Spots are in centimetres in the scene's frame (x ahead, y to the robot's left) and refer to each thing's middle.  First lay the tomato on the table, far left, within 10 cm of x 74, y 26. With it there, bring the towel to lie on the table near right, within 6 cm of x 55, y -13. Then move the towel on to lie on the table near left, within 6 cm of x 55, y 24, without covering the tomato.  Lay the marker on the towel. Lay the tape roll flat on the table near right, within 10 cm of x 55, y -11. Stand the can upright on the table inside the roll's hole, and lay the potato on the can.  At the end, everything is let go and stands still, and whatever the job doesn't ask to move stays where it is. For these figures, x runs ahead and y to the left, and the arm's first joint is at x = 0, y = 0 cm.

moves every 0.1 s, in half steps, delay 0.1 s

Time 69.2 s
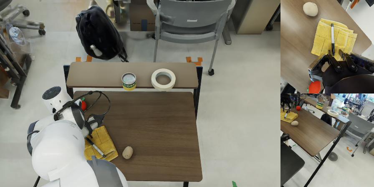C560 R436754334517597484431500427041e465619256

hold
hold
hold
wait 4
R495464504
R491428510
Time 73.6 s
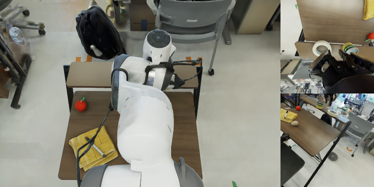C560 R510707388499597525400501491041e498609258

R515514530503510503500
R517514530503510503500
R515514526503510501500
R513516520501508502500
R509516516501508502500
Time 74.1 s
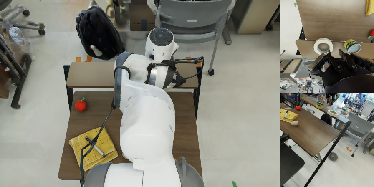C560 R512706391499596527400501493041e499611259

R507516512501506502500
R507516510501506502500
R507516510500506500500
R506516508
R503512507
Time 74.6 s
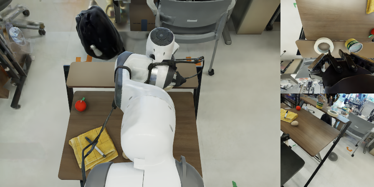C560 R513707392499596527400500495041e499613260

R502506506
hold
hold
R501496497
R500498496
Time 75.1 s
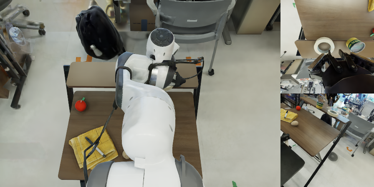C560 R513709394499596528400500497041e499615261

R500500496
R499500494
R498500496
R498500496
R500500496
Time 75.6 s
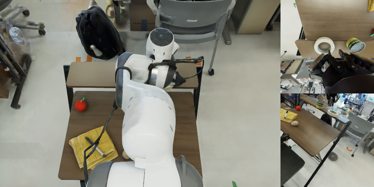C560 R513709394500596527400501496041e500616261

R500498496
R500528504
R499556513
R499568518
R499572529
R501568537
R501558543
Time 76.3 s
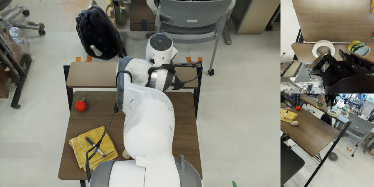C560 R513717393499597525400500496041e500620263

R502554545
R503536538
R502522530
R501510522504500500460
R498502516503500501460
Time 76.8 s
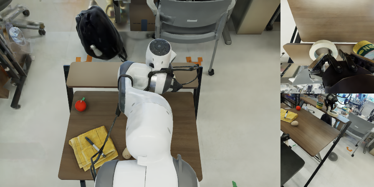C560 R513725397499597526400500497040e500630266

R499500513503500501462
R498502510502500499472
R498506505500500500479
R499504503500500500479
R500504500500500500479
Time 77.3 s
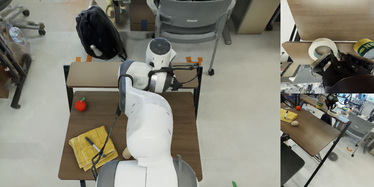C560 R513725399499596527400500497022e501632266

R499504498
R499504498
R499504498
R499504498
R499486494
R500468489
R498446479
R498426470
R497424468
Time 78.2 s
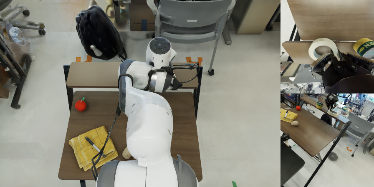C560 R513723399499596527400500497021e501631266

R497430467
R494450470
R495468474
R495478478
R497482482
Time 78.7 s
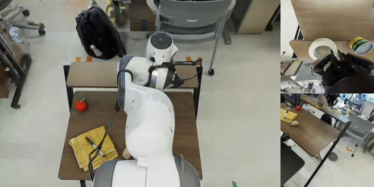C560 R513716397499596527400500497021e500624264

R497480484
R496476486
R497478488
R498488486
R503502486
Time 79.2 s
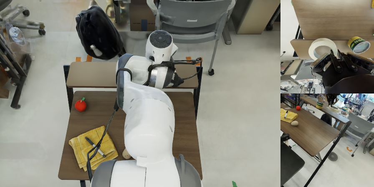C560 R512713397499596528400500497021e500621263

R503514488
R506516493
R504512500
R504504505
R503500507
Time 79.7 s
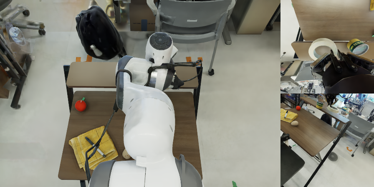C560 R513714394499596527400500497021e500619262

R501498508
R499498509
R499498507
R499500507
R501502506
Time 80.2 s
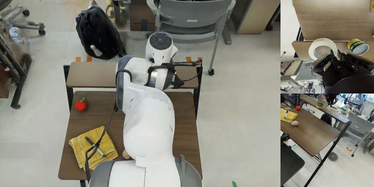C560 R513714394499596527400500497021e500619262

R502502504
R502504504
R501506502
R501506502
R500504500
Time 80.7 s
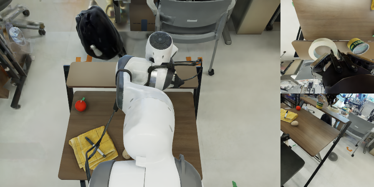C560 R513714395499596528400500497021e500619263

hold
hold
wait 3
R499506468
R502514438
R502516428500502500490
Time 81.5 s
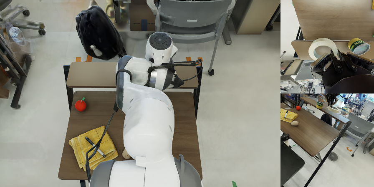C560 R513715395499596527400500497021e500619262

R500514409
R498510394501504502490
R494508385
R491510378
R488514375501504502490
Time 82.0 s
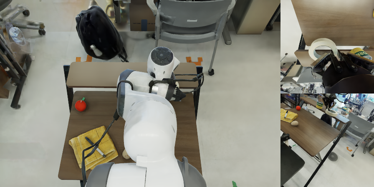C560 R515721383501596527400501498021e500610259

R485514378
R484520381
R485524383502504504490
R487524388502504504490
R486528391504504505490
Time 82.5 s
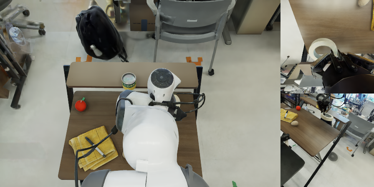C560 R516728366502597526400502500021e499601254

R486532395504504505490
R485532400504504505490
R487534403504504505490
R490534404504504505490
R491532408505504502490
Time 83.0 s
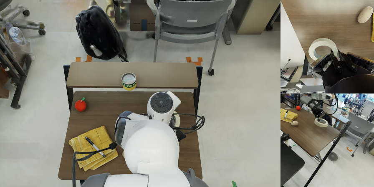C560 R516738350502597525400502503021e500598252

R492536414505504502490
R492536425505504502490
R489524444505502502490
R491528465505502502490
R493528479505502502490
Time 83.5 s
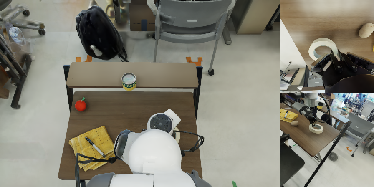C560 R515747337503597525400502504021e501599252

R494530487505502502490
R493530490505502502490
R493520494505502502490
R493516499506502504490
R494512502506500504490
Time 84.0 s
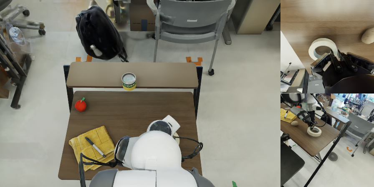C560 R515753334503597525400502505021e503602254

R496512506506500504490
R497512508505502502490
R495514509505502502490
R493510509507502501490
R492506508507502501490
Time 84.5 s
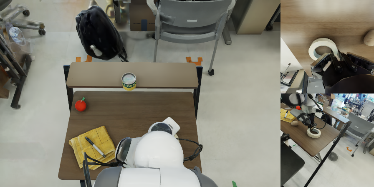C560 R515756334502597525400501505022e504604255

R494502507505502502490
R493500505505502502523
R493500505505502502523
R494500502503500503523
R496500500503500501515
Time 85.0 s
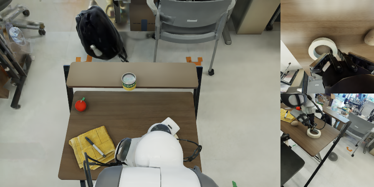C560 R515757335502596527400501505034e504605256

R499500498500500500506
hold
hold
hold
hold
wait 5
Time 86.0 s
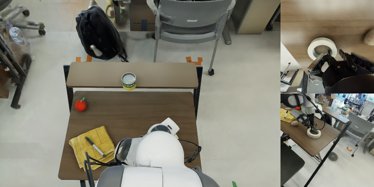C560 R515757335501596527400500505044e505606256

hold
R503498497
R504498498
R504498498
hold
hold
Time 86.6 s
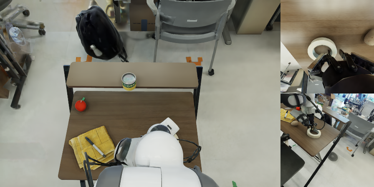C560 R515757335502596527400500505044e504605255

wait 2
R498464490
R498428479
R492404486
R483392492
R467392525496498502509
R456400554496498502509
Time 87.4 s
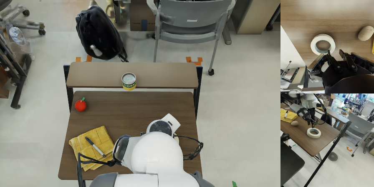C560 R514746336502596528400501504045e502598251

R446408577496498502514
R445416595498498501506
R447422605498498501512
R453426609498498501506
R458430611497498499512
